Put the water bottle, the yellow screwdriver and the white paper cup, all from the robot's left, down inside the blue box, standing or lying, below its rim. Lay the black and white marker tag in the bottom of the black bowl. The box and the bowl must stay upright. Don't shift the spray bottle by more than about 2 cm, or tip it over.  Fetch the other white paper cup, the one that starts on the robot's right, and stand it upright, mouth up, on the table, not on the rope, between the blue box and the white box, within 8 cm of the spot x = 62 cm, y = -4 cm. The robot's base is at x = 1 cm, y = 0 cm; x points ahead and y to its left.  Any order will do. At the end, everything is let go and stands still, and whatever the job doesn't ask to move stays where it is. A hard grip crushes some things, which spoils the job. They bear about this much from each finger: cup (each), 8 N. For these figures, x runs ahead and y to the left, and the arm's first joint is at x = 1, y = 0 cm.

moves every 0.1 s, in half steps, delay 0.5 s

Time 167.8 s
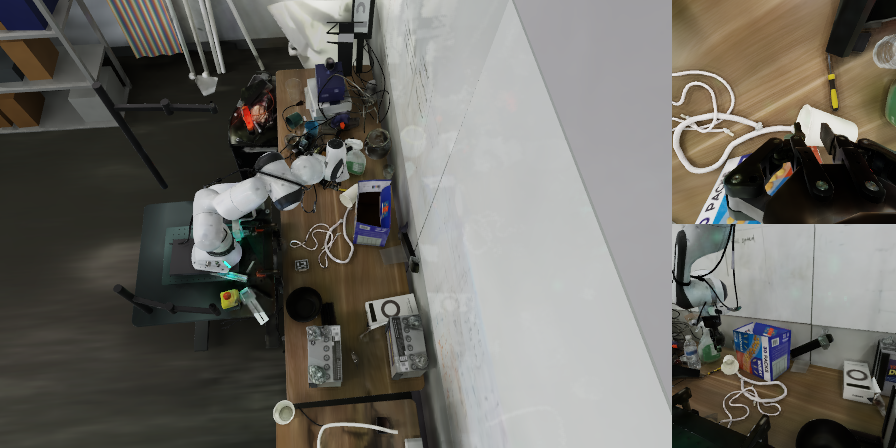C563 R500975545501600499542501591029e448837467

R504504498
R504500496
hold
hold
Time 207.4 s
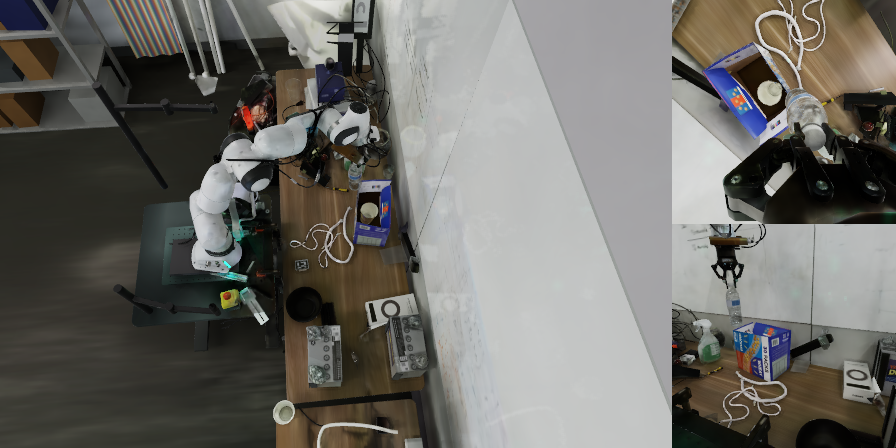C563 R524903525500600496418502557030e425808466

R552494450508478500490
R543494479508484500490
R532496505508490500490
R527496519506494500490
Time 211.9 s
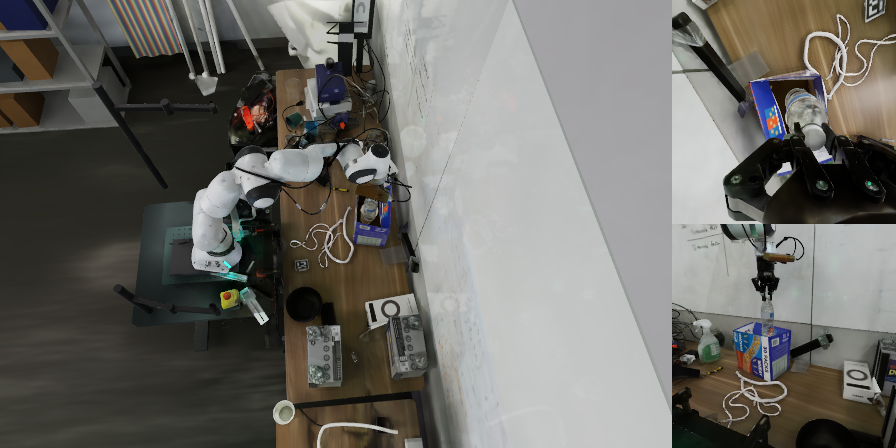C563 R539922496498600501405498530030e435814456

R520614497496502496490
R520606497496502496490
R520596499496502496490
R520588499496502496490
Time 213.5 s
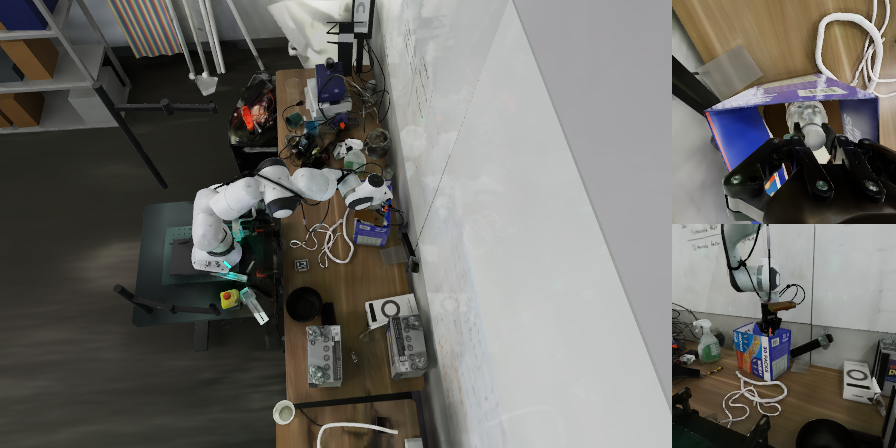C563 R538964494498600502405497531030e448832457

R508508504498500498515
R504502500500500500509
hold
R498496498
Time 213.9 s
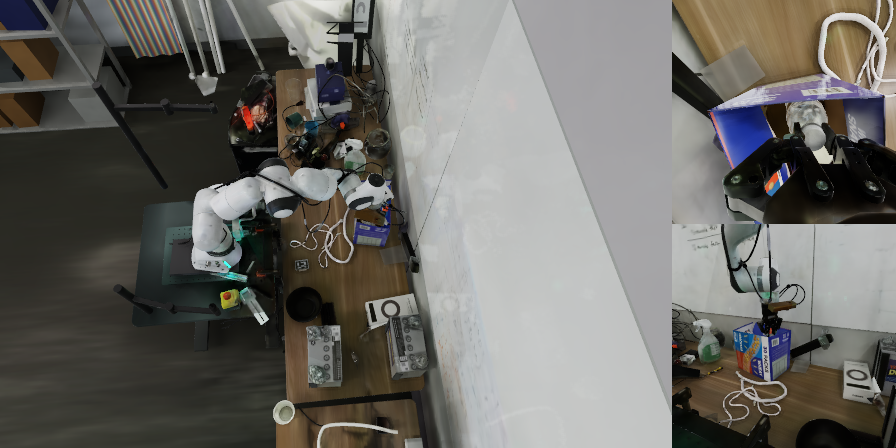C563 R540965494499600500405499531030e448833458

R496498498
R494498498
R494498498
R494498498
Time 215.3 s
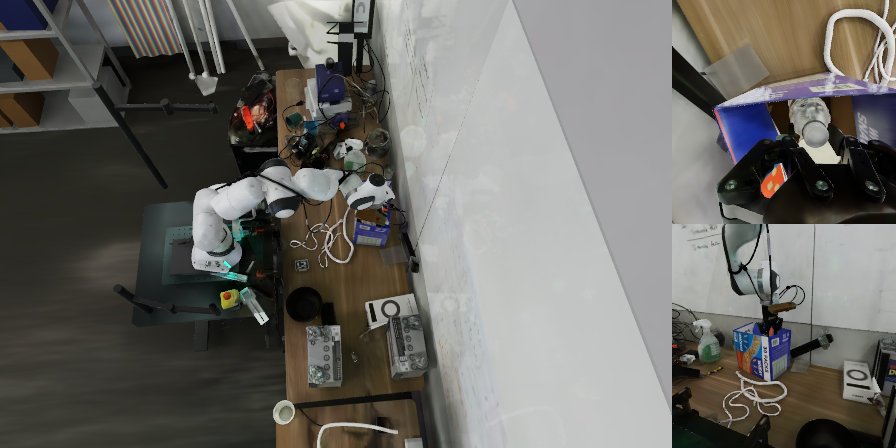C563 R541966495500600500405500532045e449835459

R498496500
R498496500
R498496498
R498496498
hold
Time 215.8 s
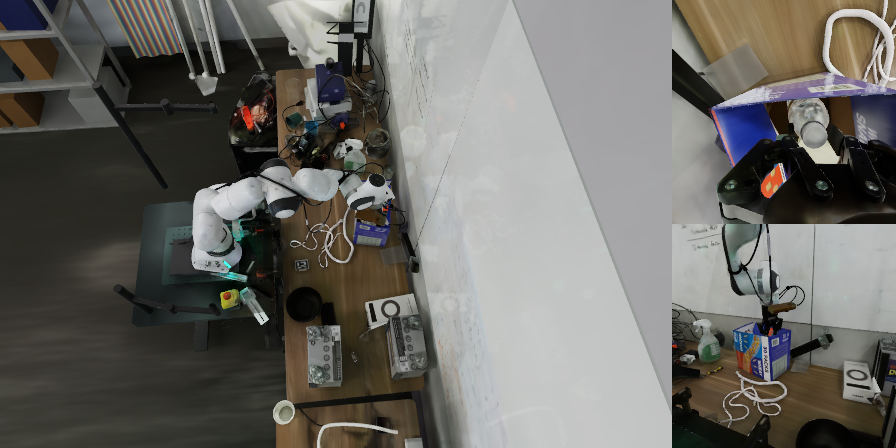C563 R541966495500600500405500532045e449835458

hold
hold
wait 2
R500482502
R500462502
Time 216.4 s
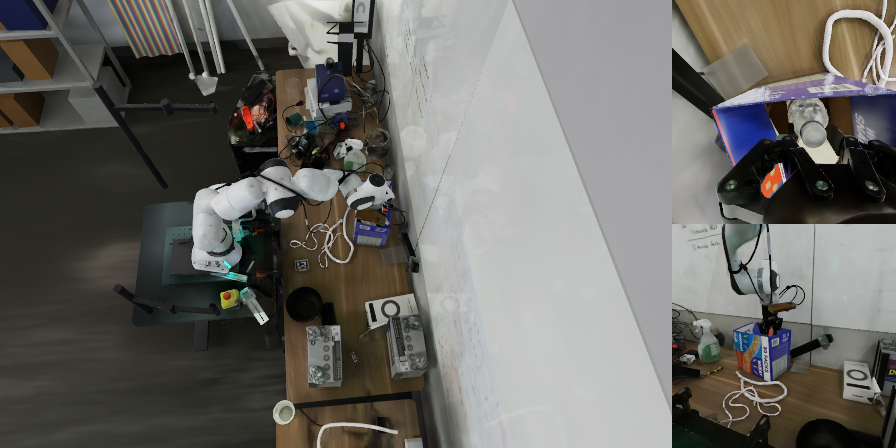C563 R541966495499600500405499531045e449834458

R500416502
R498380500
R471362521500522498488
R443358542500544498488
R406398569500572498491
R379438590498590498500
R367476604498600498500
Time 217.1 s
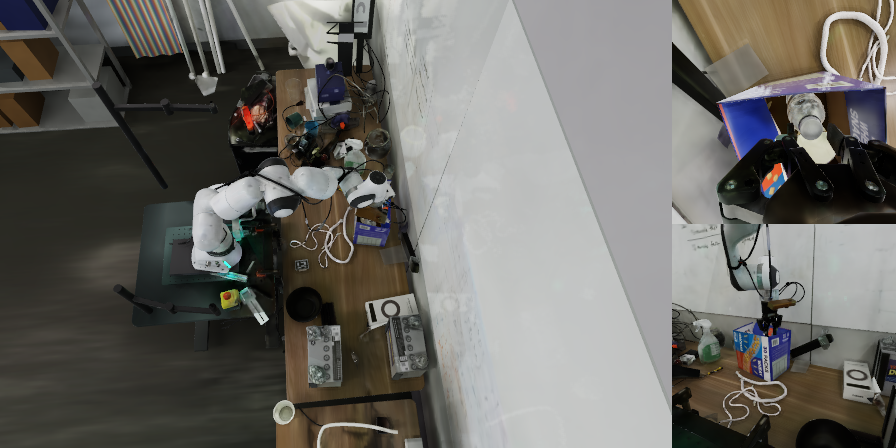C563 R541958495499600500405499532045e446829458

R371498608498606494500
R384518615498606492500
R398528619500604490500
R418548628500594488500
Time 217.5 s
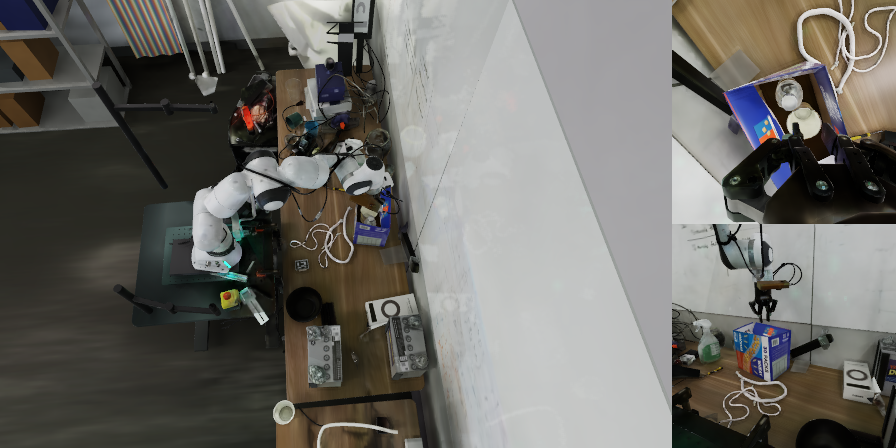C563 R532940504499600502417498556033e437818460

R436562634500586486500
R458584637500572486500
R478604641500560486500
R498624636500550486500
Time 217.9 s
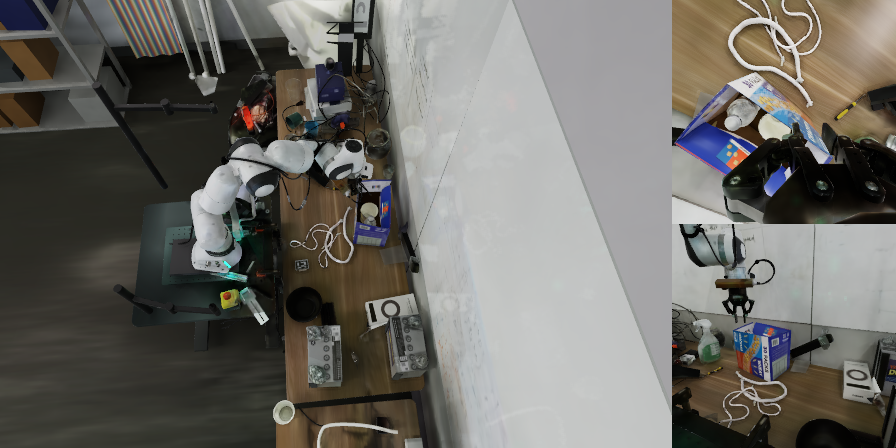C563 R511941523499600500455499589033e428811468

R514638634498544486500
R528652617498536488500
R535662603498528488500
R542668577498520488500
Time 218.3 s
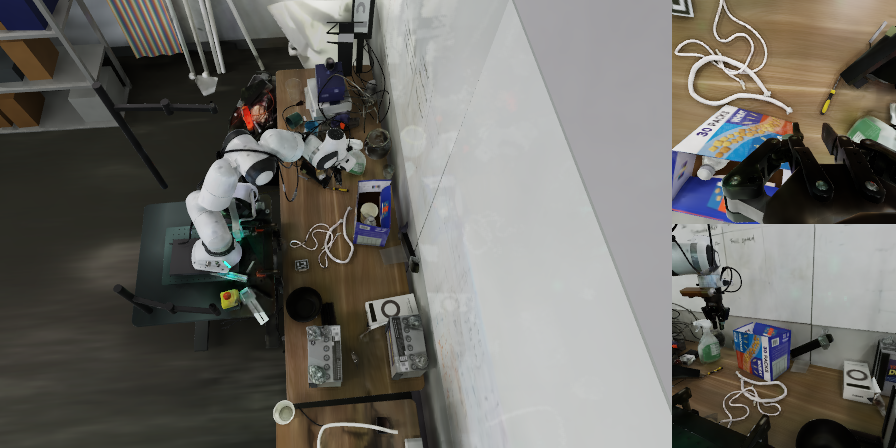C563 R497949542502600500492500600033e426814479

R546672559498514488500
R547662541500508488500
R547650531500504488500
R543614527500502488500
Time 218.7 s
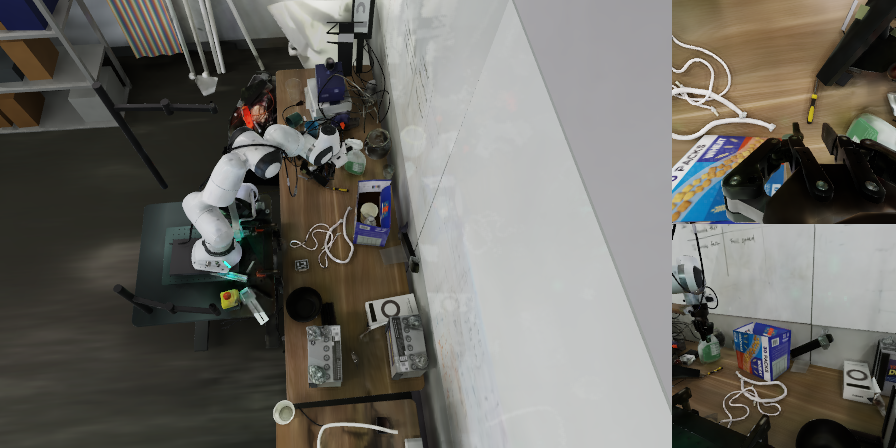C563 R494966557503600499511501599033e429827491

R537584525500500488500
R531550525500500488500
R527530523500500488500
R523518521500500490500
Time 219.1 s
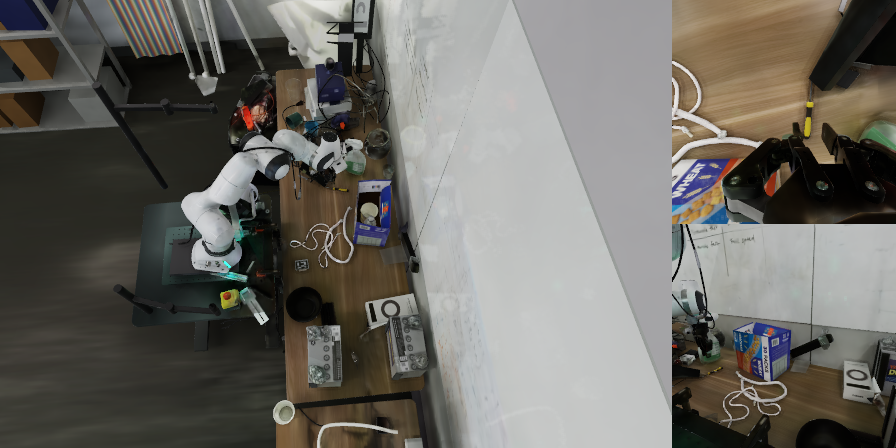C563 R496988561503600498517501599033e433843499

R521516519500500490500
R518518515498500490500
R516520512498500492500
R514520512498500492500
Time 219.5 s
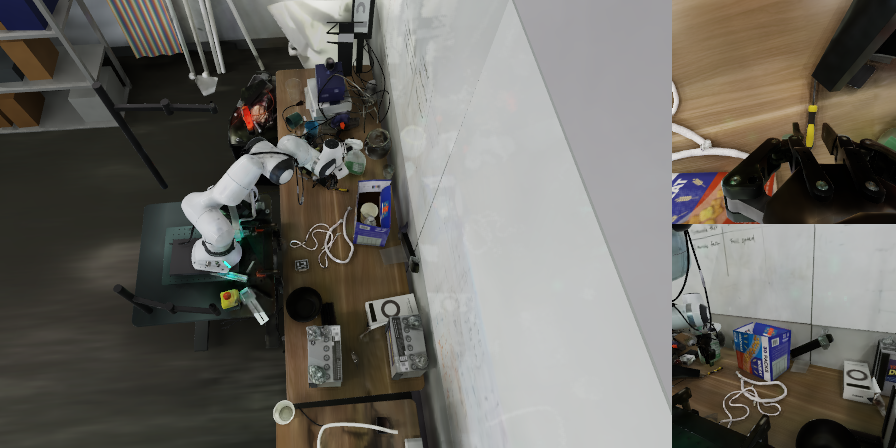C563 R498997562504600499517501599033e435852501

R510516510
R506510506
R504502502
R502496500
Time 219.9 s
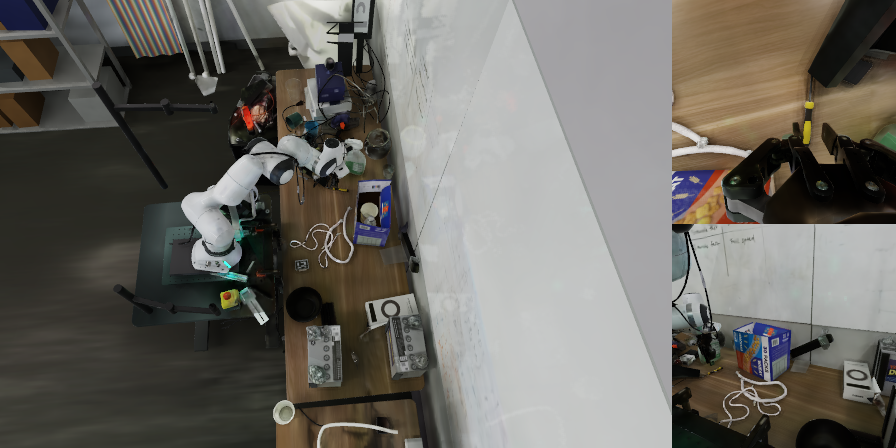C563 R499997563506600498517501599033e435854501

R502494498
R500494496
R496496496
R496496496
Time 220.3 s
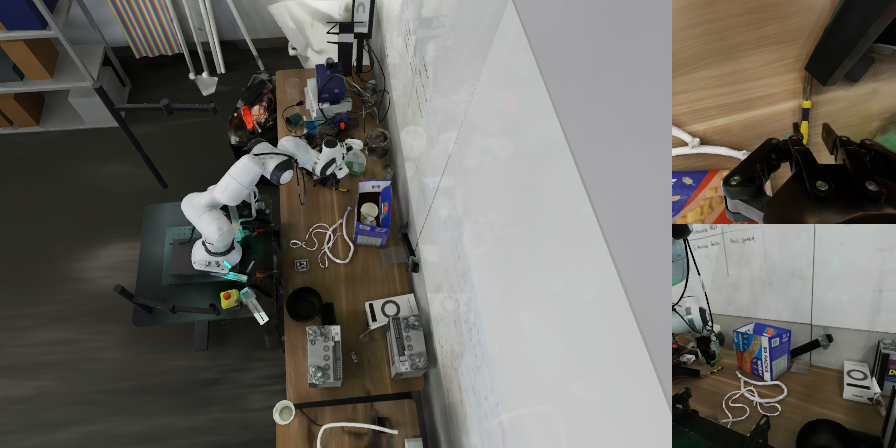C563 R500999565508600498517501599033e434856502

R496496496
R496496496
R496496496
R496496496
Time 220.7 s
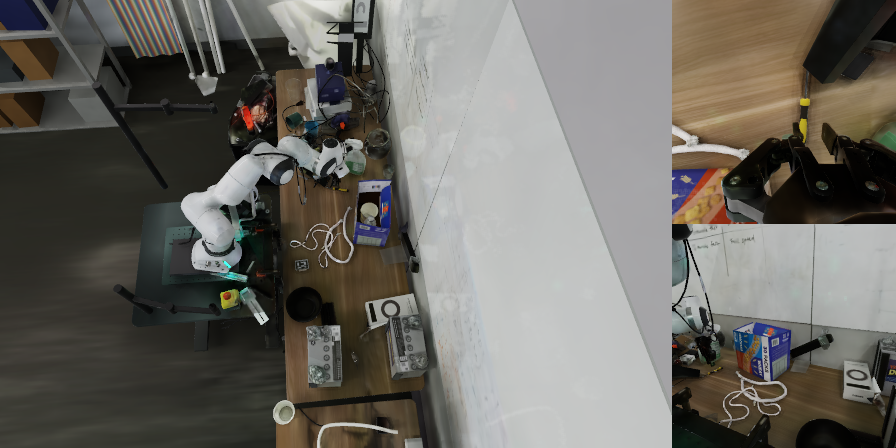C563 R501999565509600498517500599033e434857502

R498512496
R500528496
R502544496
R506558496
R508554502
R512546506
R514536510
R514528512
R514524512
R514524510
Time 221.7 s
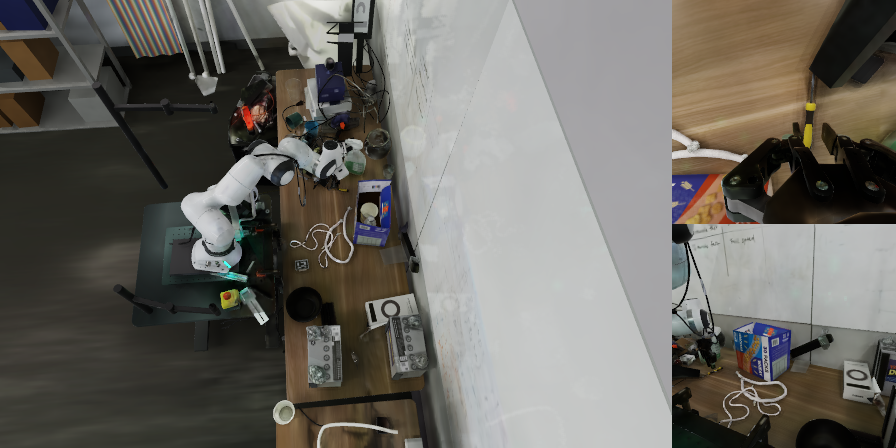C563 R500999563508600497517502598033e435859503

R512526510
R512528508
R512528508
R512528508
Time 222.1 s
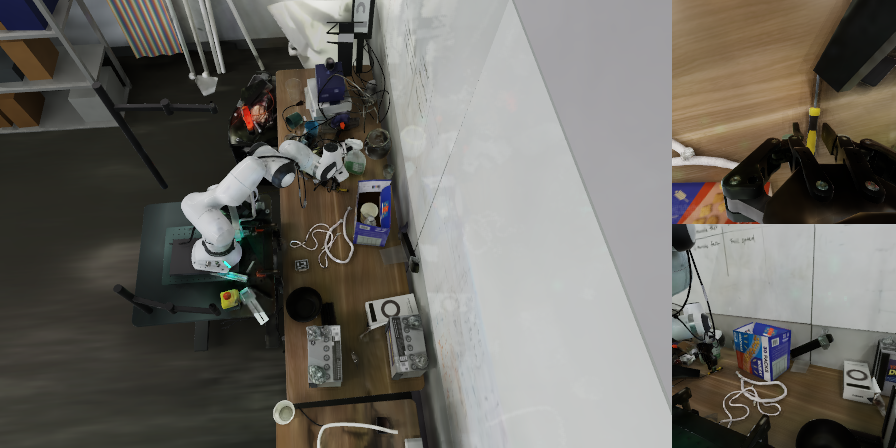C563 R500999563508600497517502598033e435863503

R512524508
R510518508
R510516508
R510514508
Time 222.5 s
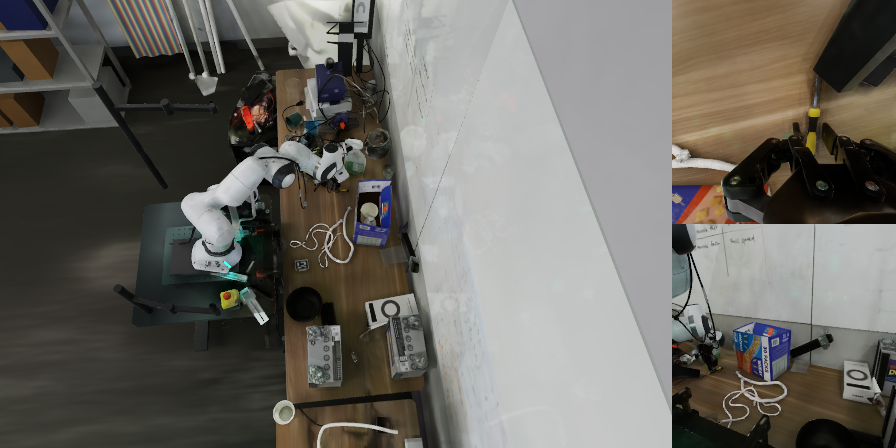C563 R500999563508600497517502598033e435865503

R508512506
R506510504
R502506504
R500502504
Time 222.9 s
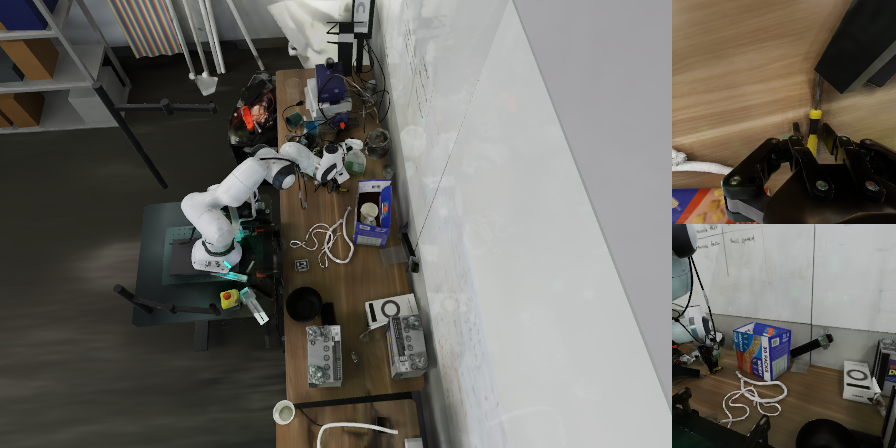C563 R501999563508600497517502598033e435866503

hold
hold
hold
hold
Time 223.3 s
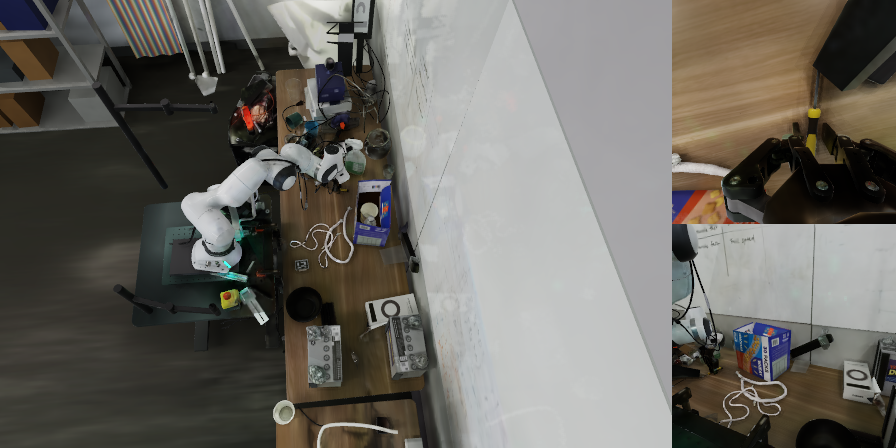C563 R502999564509600497518501598033e436868503

hold
hold
R498498498500498500466
R498498498500498500466
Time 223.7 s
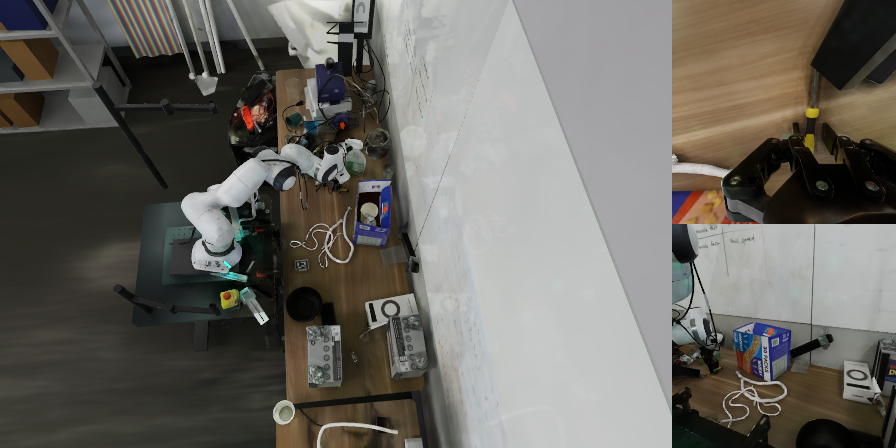C563 R502999565509600498517501599033e436869503

R498500498500500500469
R496500494500500502478
R496500494498500502486
R496500494498500502487
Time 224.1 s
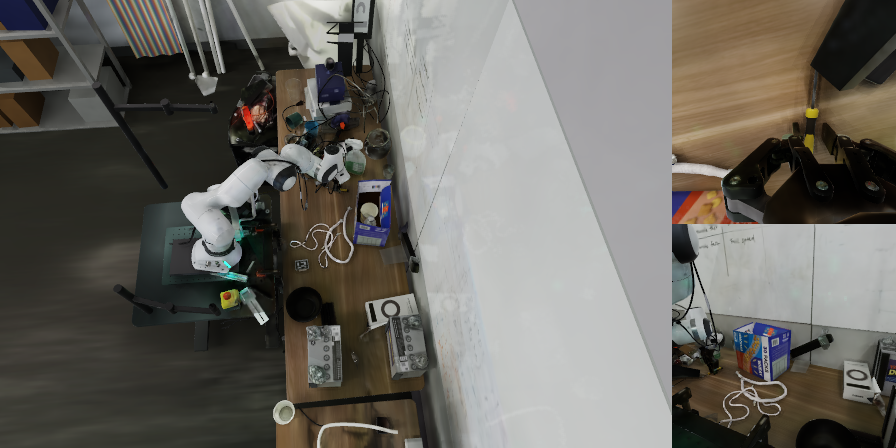C563 R502999565508600498517500599031e436869503

R496500494498500500487
R496500494
R496500494
R496500494
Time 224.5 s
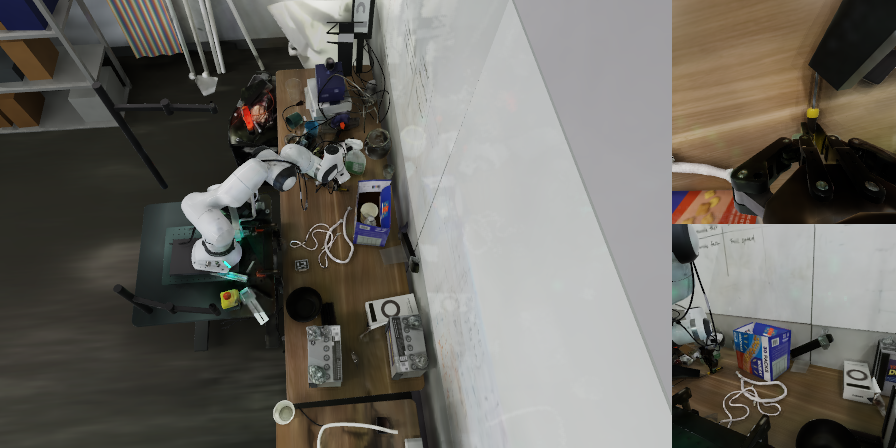C563 R502999565509600499516500599013e436869503

R496500494
R508496488
R521492481
R529480465498484500490
R536468449498466500490
R538470441500456502490
R538472443502454502490
R531484461504464500490
R525496477506474500490
R514502498506486498490
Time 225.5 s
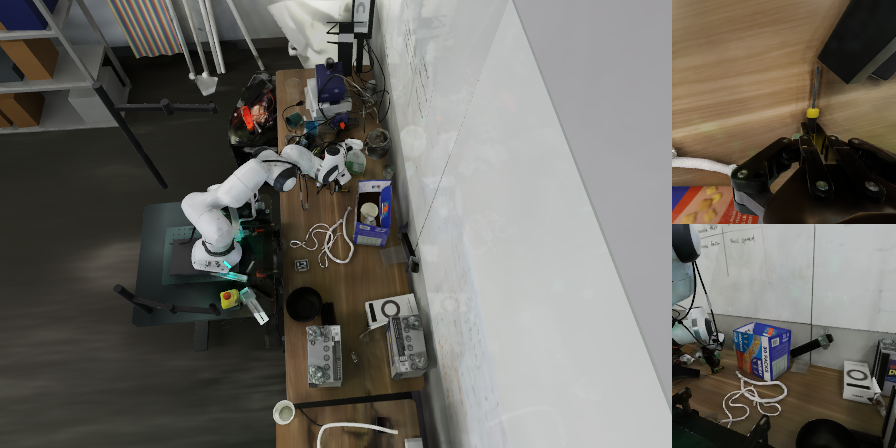C563 R504999561509600498510501600013e438868500

R508504512506492498490
R507502518506496498490
R507500518506498498490
R507500518
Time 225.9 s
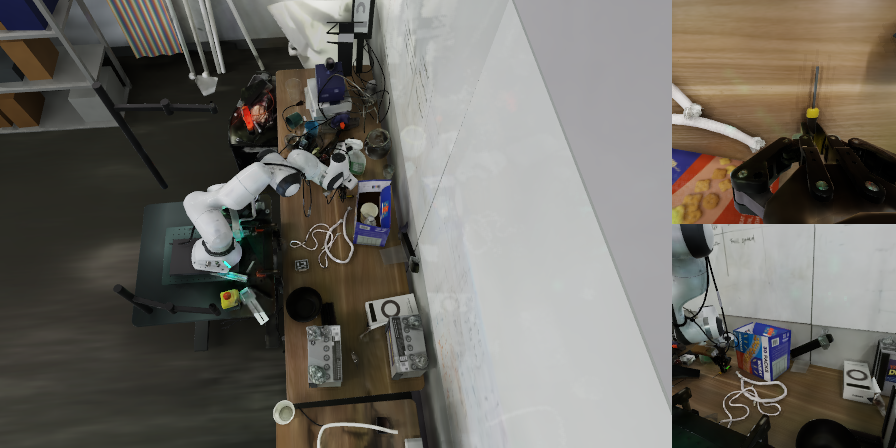C563 R509999551507600498490503599013e442865495

R509500518
R509500518
R509500518
R510500516504500498529
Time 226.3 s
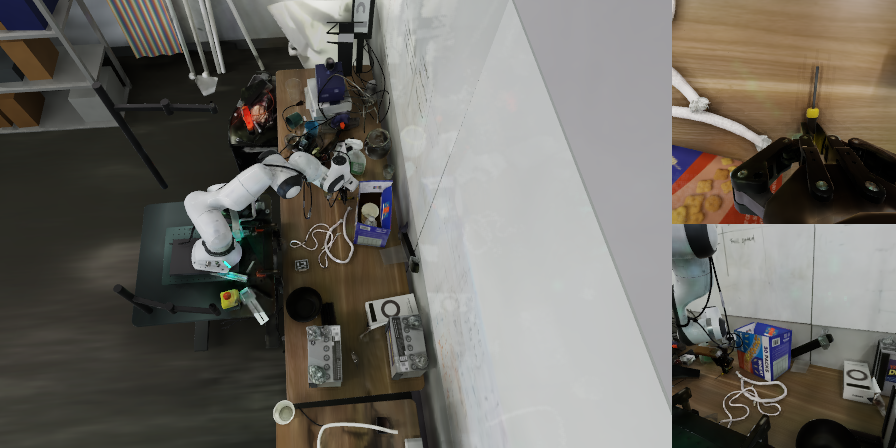C563 R509999550507600499487502599013e443865494

R510500512502500498529
R512500508502500498529
R510500506502500498521
R508502504500500498512
R504502500
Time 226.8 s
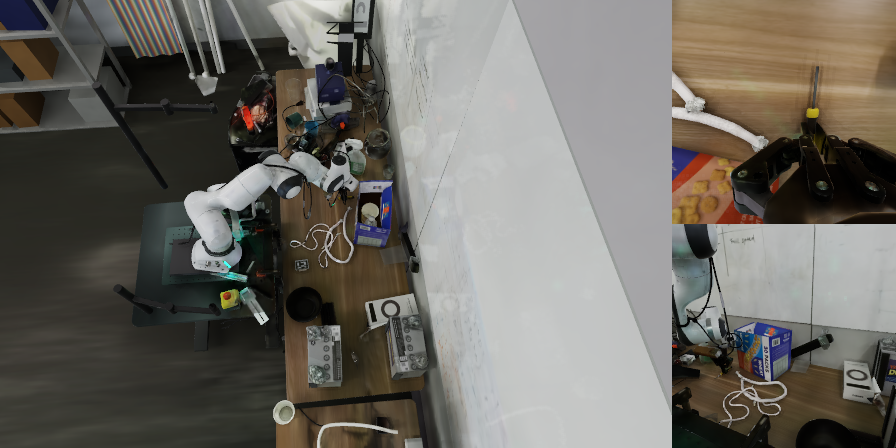C563 R509999551507600500487501599013e443866494

hold
hold
hold
hold
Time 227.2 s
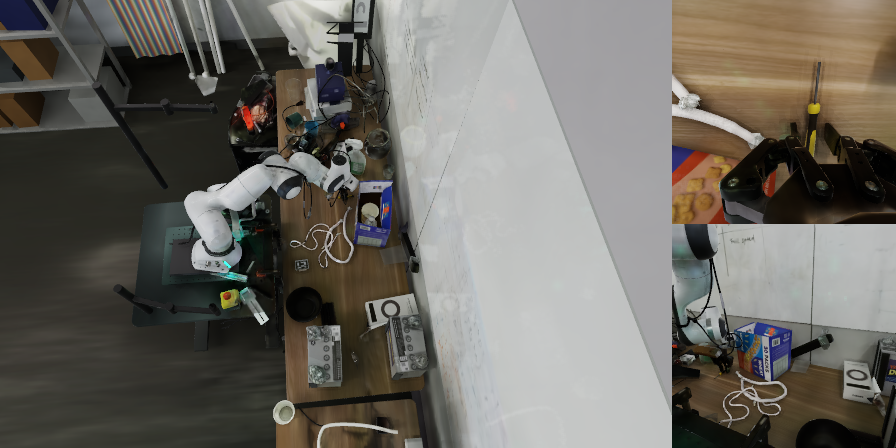C563 R510999552508600501487500599042e443866494

hold
hold
hold
hold
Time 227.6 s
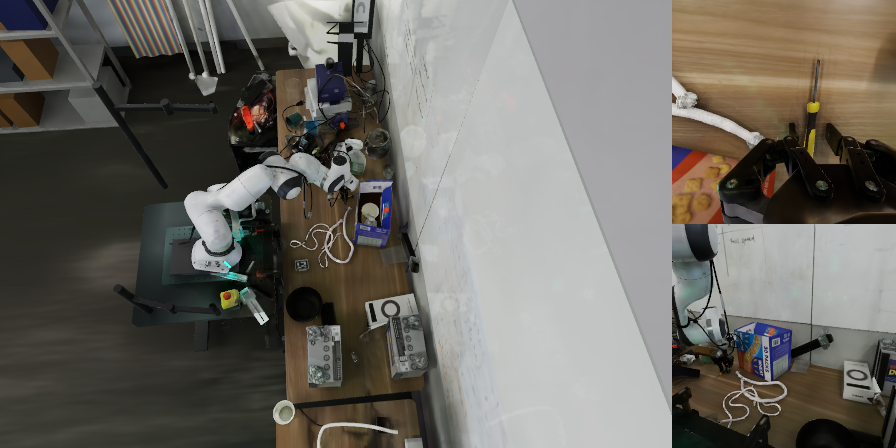C563 R510999552508600501487500599042e442866495

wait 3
R492484498501500482500
R484468498503502464500
R468452495506502448500
R450438490508504440500
R438446484508506440500
R433462480508506440500
R447486480507506456500
R465512483507504470500
R486524484506504486500
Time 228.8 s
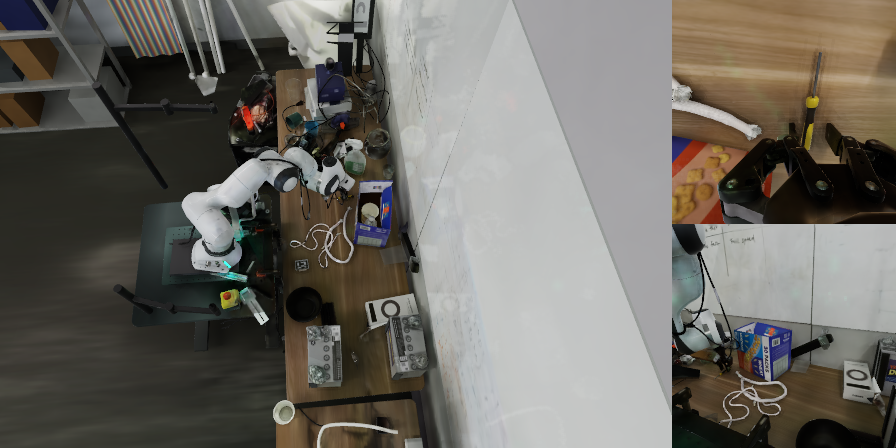C563 R511999553531595504485500599042e432865505

R507526478506504494500
R517522478504504498500
R516518486504504500500
R510522494506504502500
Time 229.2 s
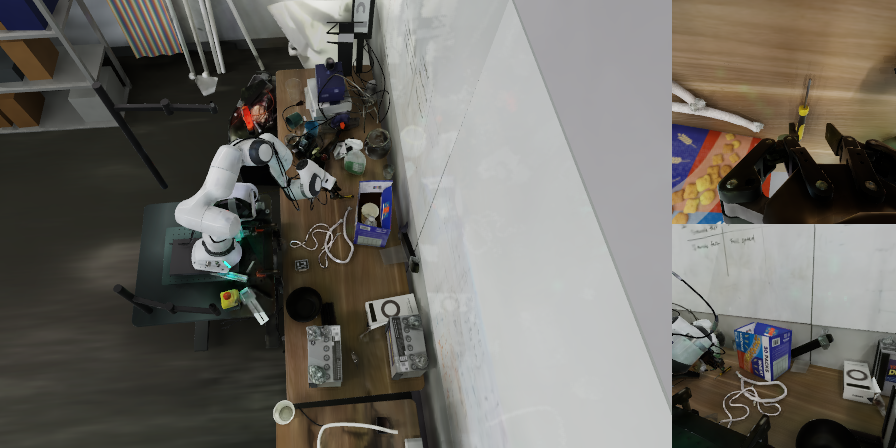C563 R502999554554584506486502599042e408867521

R506524496506504502500
R506528496506504502500
R504530496506504502500
R502528496504504502500
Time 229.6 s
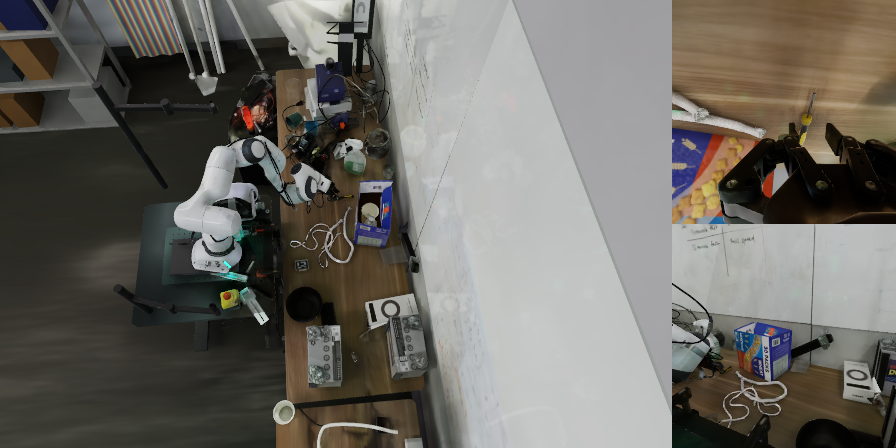C563 R503999551557582506486503599042e402872524

R502524494504504502500
R502520494504504502500
R502516494504506502500
R502516492504506504500
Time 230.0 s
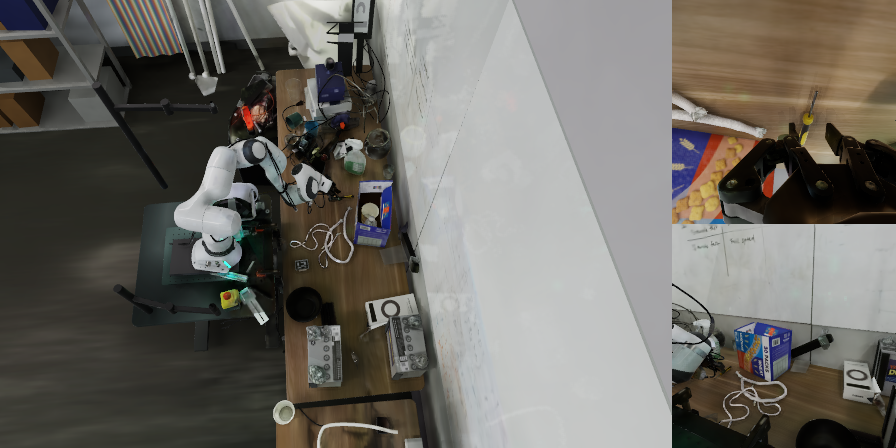C563 R503999552557582506486503599042e403874523

R500514492504506504500
R500514492504504504500
R498512496
R496508500
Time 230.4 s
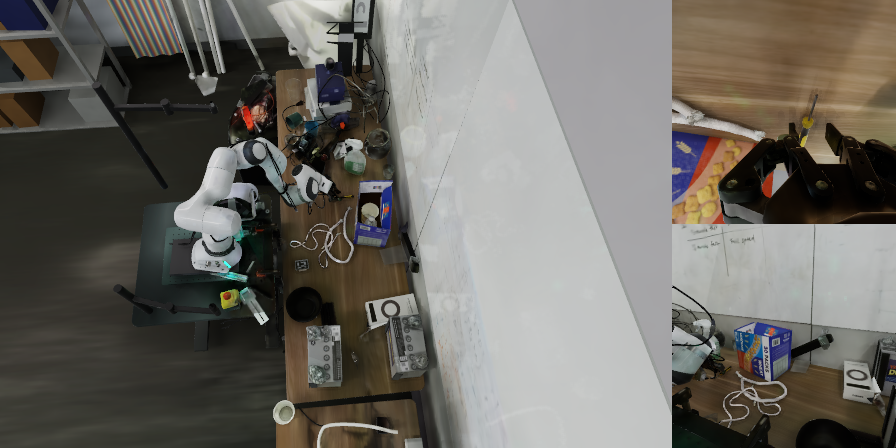C563 R504999552558581506485503599042e403875523

R496504504
R496500504
R498498502
hold
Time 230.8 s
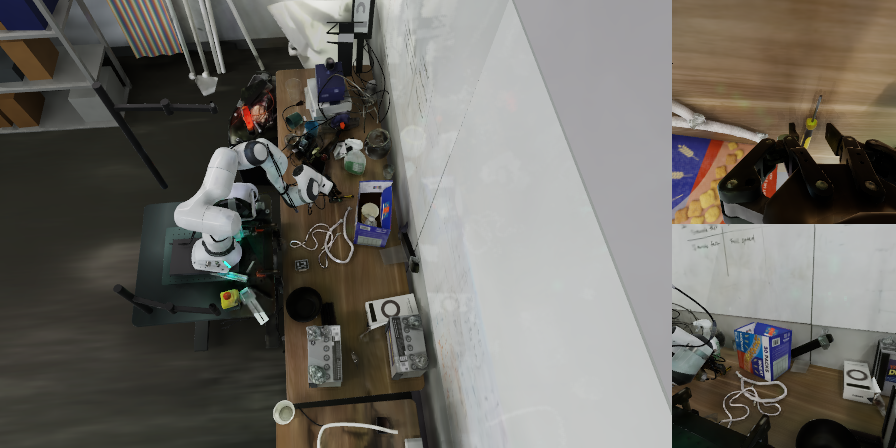C563 R504999551557582506488501599042e404875523

hold
hold
hold
R500498498498500500460
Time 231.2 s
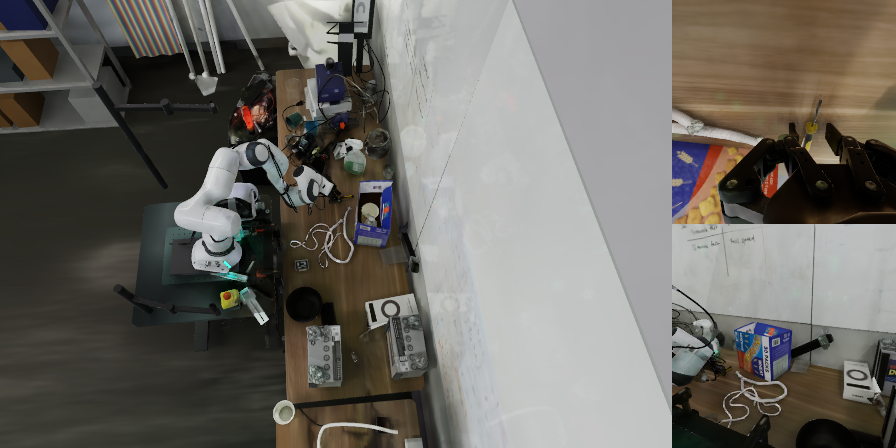C563 R504999551556582507488500599042e405876523

R500498498498500500460
R500498498498500500460
R500498498500500500470
R500498498500500500479
R500498498500500500487
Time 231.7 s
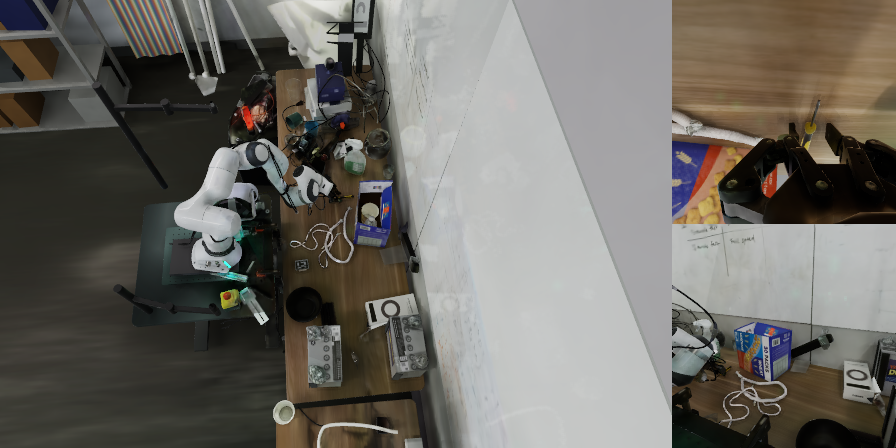C563 R504999551556582507488500599039e405876523

R498498498500500500487
R498498498500500500487
hold
hold
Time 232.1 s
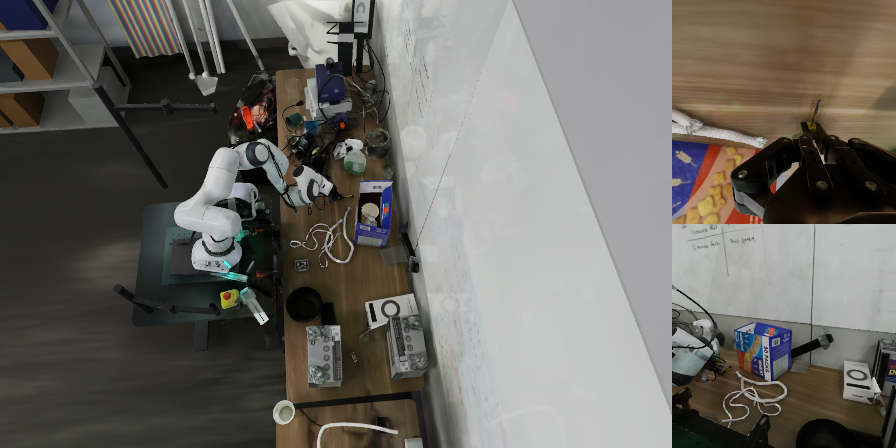C563 R504999551556582507488500599012e405876523

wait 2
R496480500
R496460500
R492422500500504504490
R490388502502506508490
R486348502505514520490
R482324499507520532490
R478308495511524544490
R480294497513524548490
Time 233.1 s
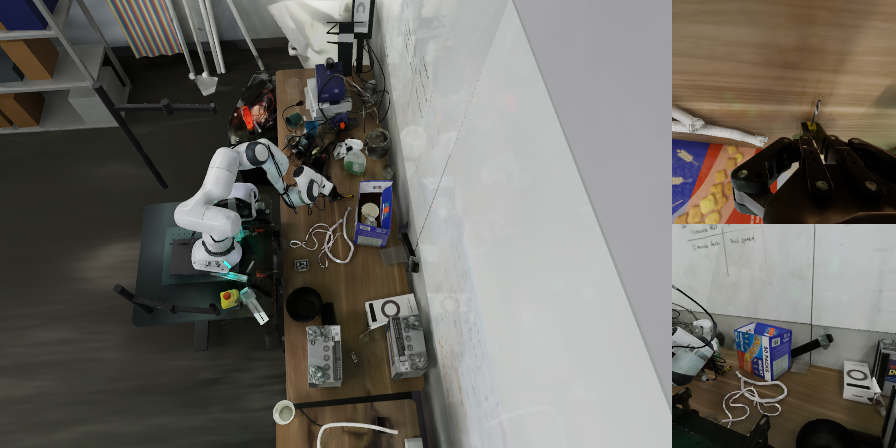C563 R504999551556582508488499599012e406871522

R480286497514524550490
R478286493513524548490
R480294485513524548490
R485308478514526550490
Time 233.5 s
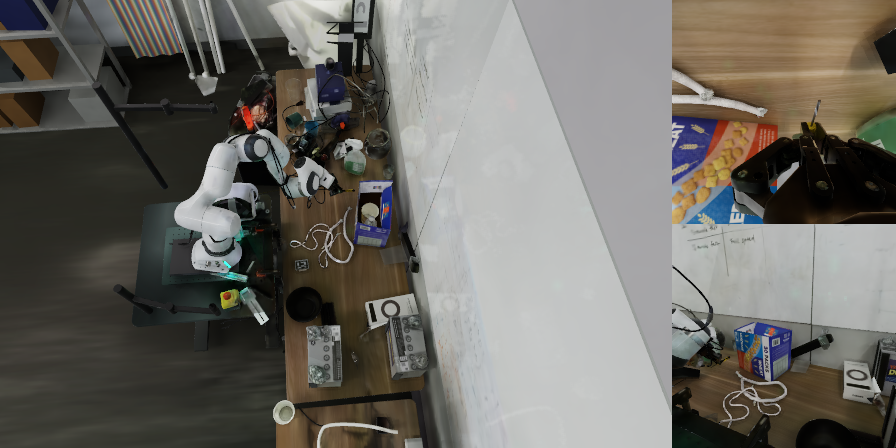C563 R504989553549587507497494600012e411851515

R511338452516530555490
R542364429518534561490
R583410404516536561490
R613448393518536559490
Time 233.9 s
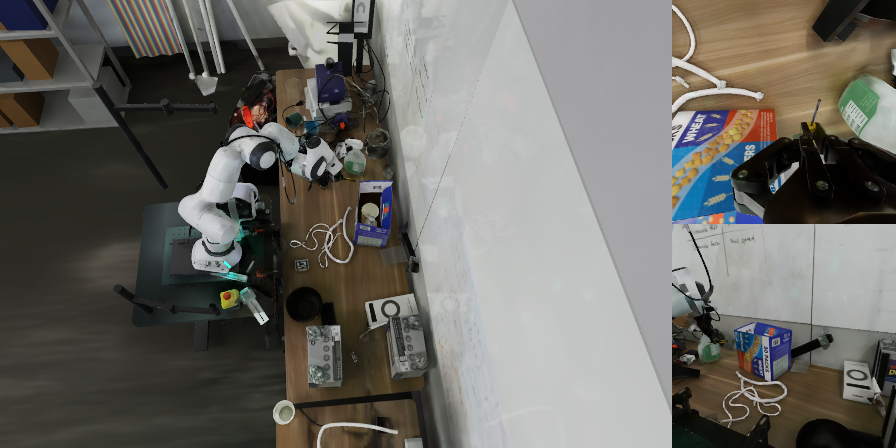C563 R505958555529595510512486598012e422823493

R627484392518534555490
R633508398518532553490
R623520418517528547490
R612524435513524542490
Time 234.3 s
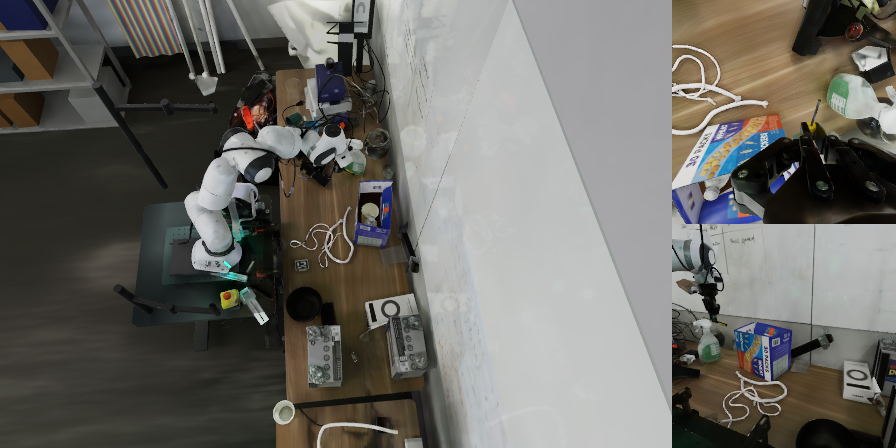C563 R508934546503598517532483593012e425812475

R585522463509518532490
R563518482505514522490
R540514499504510514490
R522508505500508510490
